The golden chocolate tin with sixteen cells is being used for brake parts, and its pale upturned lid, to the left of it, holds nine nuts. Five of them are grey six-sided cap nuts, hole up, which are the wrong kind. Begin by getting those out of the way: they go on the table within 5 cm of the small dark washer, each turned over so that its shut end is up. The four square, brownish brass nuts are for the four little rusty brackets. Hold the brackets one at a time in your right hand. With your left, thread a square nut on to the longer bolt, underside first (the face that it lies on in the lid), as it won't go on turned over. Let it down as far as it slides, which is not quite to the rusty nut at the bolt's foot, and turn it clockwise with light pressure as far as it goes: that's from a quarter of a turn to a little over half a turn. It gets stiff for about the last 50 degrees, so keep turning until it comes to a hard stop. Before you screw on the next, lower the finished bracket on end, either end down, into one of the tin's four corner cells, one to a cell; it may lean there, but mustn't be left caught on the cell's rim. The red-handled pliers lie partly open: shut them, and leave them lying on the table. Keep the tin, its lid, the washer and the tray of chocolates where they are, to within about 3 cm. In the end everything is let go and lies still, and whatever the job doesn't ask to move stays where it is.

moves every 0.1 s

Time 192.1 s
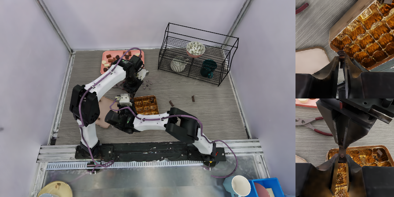C563 R475706353513520597598482490014 L478709361518598507576490436012

L502507494499532504490
L501506494500532503490
L501506493500532503490
L501506493500532503490
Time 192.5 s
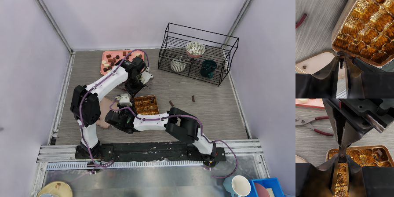C563 R476706353513520597598482490014 L479709360517598505555495417012

L501506493500533503490
L500505493501533503490
L500505493501533502490
L500504493502533502490
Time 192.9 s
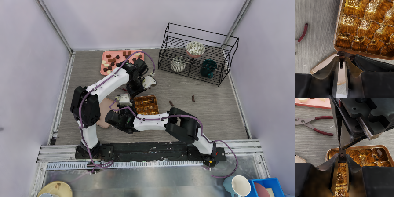C563 R476706353513520597598482490014 L479709360517599504529499404012

L499504493502533502490
L499504493502533503490
L499504493501533503490
L499505493501533503490
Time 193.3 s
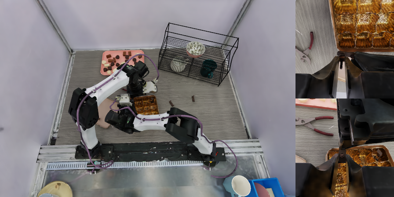C563 R476706353513520597598482490014 L478709359516599504501504400012

L499505493501533503490
L498505493501533503490
L498504493501533503490
L498504493501533503490
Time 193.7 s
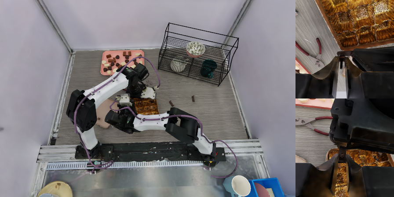C563 R475706353513520597598482490014 L478709359516599503473507404011

L498504494500525502490
L499505494499517502490
L500500500500500500490
R502501500 L500500500500500500490
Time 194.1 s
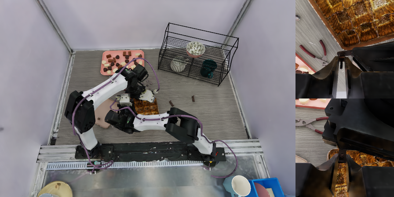C563 R475706353513520597598483490014 L478709359516599504464509407011

R502501500
R502501499
R501501499
R502501499 L500500500500502500517
R502501500 L500500500500502500517
